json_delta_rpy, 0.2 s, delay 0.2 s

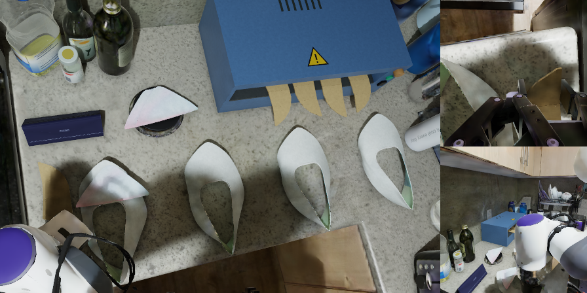R 301 322 66, -6 -6 -100, -3 100 -5, 41. Camera 301 203 953, 27 -23 -94, -6 -97 22

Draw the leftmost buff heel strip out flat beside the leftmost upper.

{"arm": {"position": {"x": -3.6, "y": -0.1, "z": -7.1}, "rotation": {"roll": -0.3, "pitch": 0.5, "yaw": 0.0}, "grip": 0.01}}
